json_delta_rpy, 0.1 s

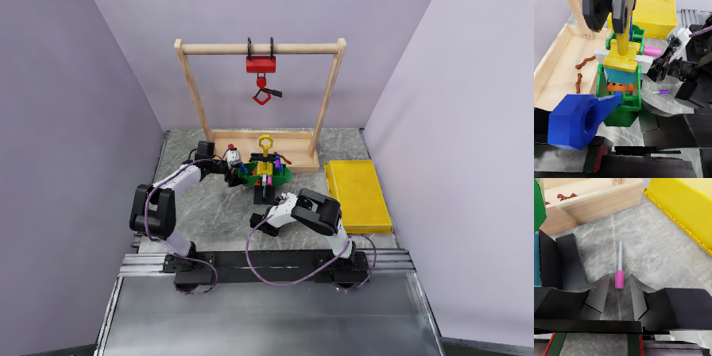R 249 -100 21, 85 -44 -31, -46 -89 -2, 42. L 332 90 168, 13 -93 -35, -99 -14 -1, 70. Camera -184 0 968, 53 -1 -85, -1 -100 0

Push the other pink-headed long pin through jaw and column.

{"right": {"position": {"x": -0.9, "y": 0.9, "z": -1.5}, "rotation": {"roll": -0.1, "pitch": 0.8, "yaw": 0.0}}, "left": {"position": {"x": 0.8, "y": -1.0, "z": 0.6}, "rotation": {"roll": 0.1, "pitch": 0.0, "yaw": -0.8}, "grip": 0.33}}
